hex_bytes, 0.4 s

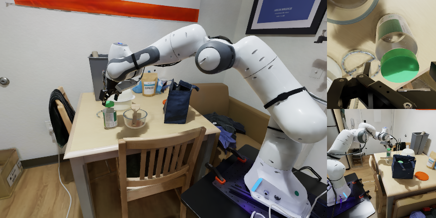R -290 378 856, -27 95 15, -47 1 -88, 88. Camera 537, 3 42 91, 100 -7 0

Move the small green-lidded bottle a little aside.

7FC809872800800800000
